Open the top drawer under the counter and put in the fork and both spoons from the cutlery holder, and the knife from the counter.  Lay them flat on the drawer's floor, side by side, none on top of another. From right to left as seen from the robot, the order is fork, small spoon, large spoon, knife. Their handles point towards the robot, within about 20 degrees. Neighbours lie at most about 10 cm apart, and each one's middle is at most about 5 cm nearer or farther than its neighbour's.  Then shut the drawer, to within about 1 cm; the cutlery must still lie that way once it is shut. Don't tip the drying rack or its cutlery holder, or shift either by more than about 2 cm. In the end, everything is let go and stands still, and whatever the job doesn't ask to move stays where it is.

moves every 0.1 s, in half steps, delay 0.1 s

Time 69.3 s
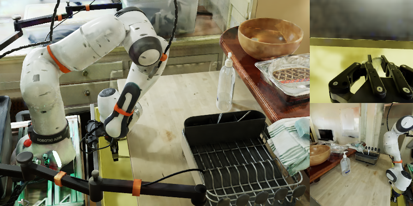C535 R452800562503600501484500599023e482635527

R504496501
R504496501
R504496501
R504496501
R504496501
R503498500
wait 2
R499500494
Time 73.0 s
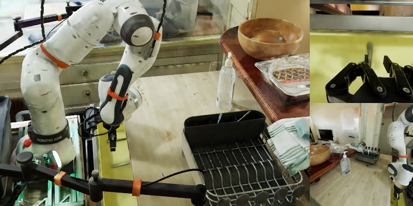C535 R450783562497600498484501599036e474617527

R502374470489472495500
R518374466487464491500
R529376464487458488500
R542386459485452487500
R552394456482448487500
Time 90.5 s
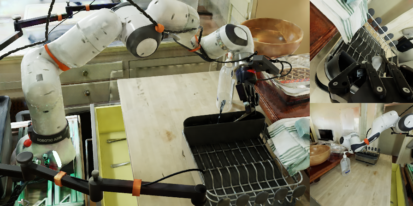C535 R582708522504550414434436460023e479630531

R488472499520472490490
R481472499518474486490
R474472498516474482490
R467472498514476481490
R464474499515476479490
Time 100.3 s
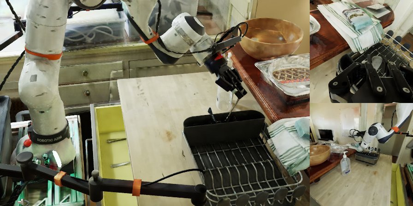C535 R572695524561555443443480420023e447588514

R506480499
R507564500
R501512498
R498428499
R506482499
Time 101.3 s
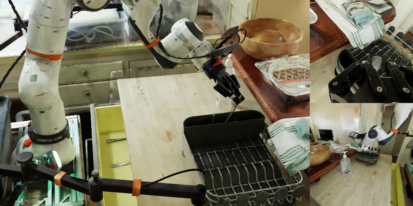C535 R572695524561555443443480420023e449589514

R504492498
R500512497
R500512497
R501508498
R501506498
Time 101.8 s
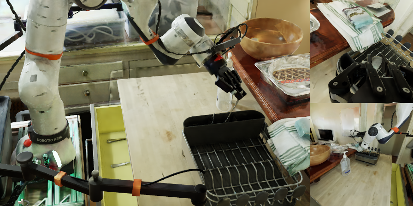C535 R572692524561555443443481420023e447588514

R501504498
hold
hold
R504498498
R504498498
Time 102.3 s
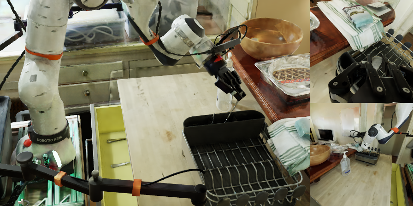C535 R572693525561555443443480420023e447588514

hold
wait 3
R518484503
R535472506
R535444506
R529424504
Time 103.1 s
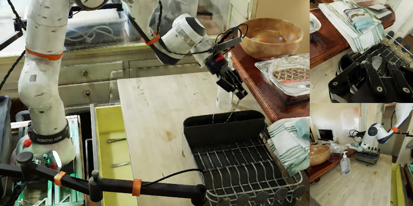C535 R574690525562554443445479419023e447588514

R508412506
R490402507504506501490
R466406527514510501490
R448412544527512500490
R414440556533516502490
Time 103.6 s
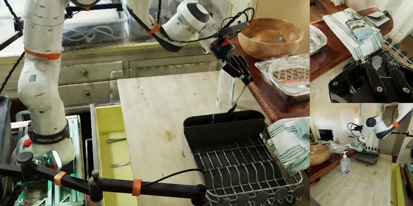C535 R576676527561556444443482420023e443585513

R386464561535518503490
R345506560534520508490
R312536558533522509490
R289562552530524510490
R279574545527524510490
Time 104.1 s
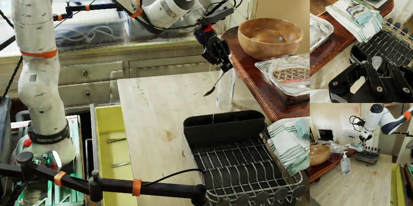C535 R557674541554569451436496423023e430581514

R280580538525526510490
R283582533522526511490
R289582532521526508490
R292584531520524507490
R294586531520526507490
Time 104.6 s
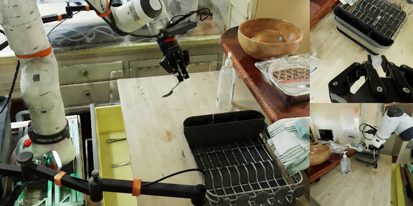C535 R519692551540580455427498432023e415578514

R297586531520526507490
R302588531521528505490
R306590532521528505490
R316594532522532504490
R322598531520534503490
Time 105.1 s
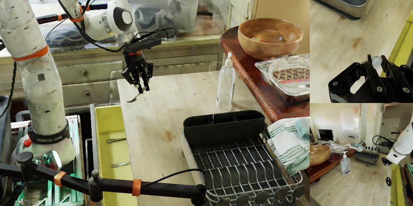C535 R483711559528586458418498443023e407577515

R340602530522542501490
R353612532520550500490
R373622536523564499490
R385632540524574500490
R403634541527584500490
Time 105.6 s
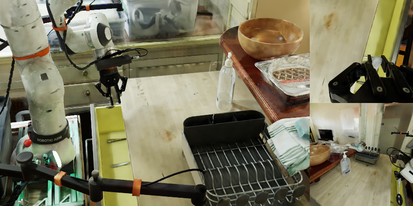C535 R455730564519591462406505466023e412579520

R417636543527592500490
R434630546529602501490
R451624551530608500490
R470612555530614500490
R483602557528618498490
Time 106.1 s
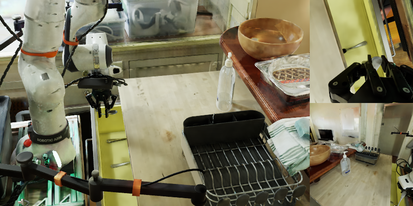C535 R441751572502597476403508523023e436587531

R499586556526614499490
R510572554522608496490
R519564556519604494490
R522562558516600492490
R526576556510590490490
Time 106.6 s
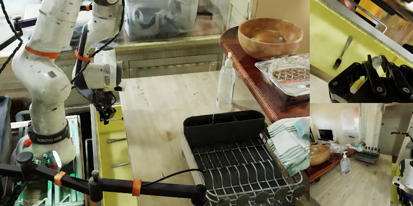C535 R441765582492600496440498580023e446599544

R531592552507580488490
R534606542501560486490
R538614533497544483490
R538616523497530483490
R540614517497522483490
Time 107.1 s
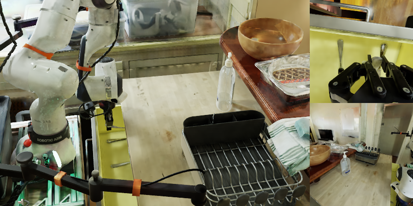C535 R443780589497600501476498597023e438613564

R536604511498514486490
R531592508501510488490
R529570508501506491490
R527554507503506492490
R524532508502506494490
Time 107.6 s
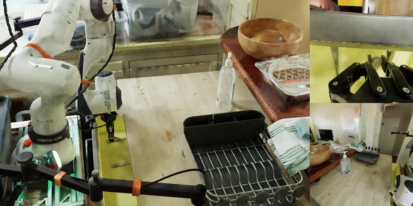C535 R445797590501600500481500598023e433630576

R524514508500506493490
R524504508500504493490
R522498506500504493490
R521496505500504493490
R520496503500504493490
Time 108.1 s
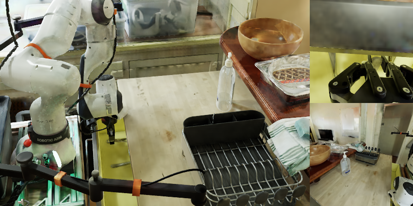C535 R446801590501600500481500598023e433634578

R518496503501504496490
R510498503
R504498501
hold
hold
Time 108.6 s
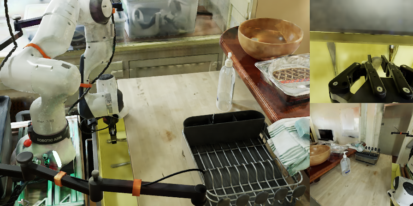C535 R448800591503600500483500599023e432634578

hold
hold
hold
R498500499500500500514
R498500499500500500513
R498500499500500500513
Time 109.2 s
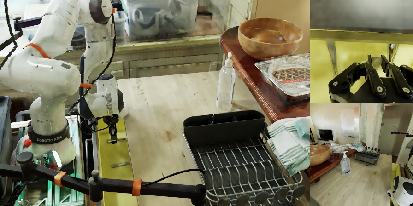C535 R448800591503600501483500599026e432634578

R498500499500500500507
hold
hold
hold
hold
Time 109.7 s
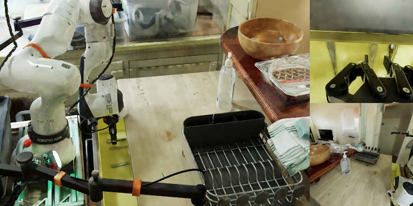C535 R448800591503600501483500599036e431633578

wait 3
R501476498
R500454500
R500428497
R496406495499498502500
R492394487498494506500
R490388480497492508500
R488384472496488509500
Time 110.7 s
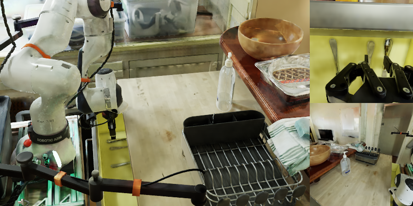C535 R447791591503600502484498599036e431625575

R486380468495486506500
R495368456493476502500
R498356449491470499500
R518348434484458491500
R538342421481448486500
